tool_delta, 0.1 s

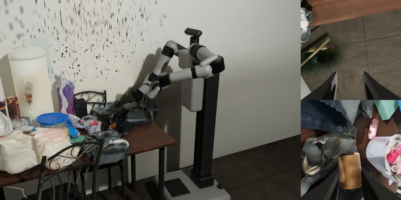R -232 782 1695, -60 80 -10, -79 -55 27, 30. L 2 651 1470, 0 100 0, 96 0 26, 36. Camera 867, 0 34 94, 100 0 0

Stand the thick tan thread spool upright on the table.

R508488461493492464495 L500500500500500500501
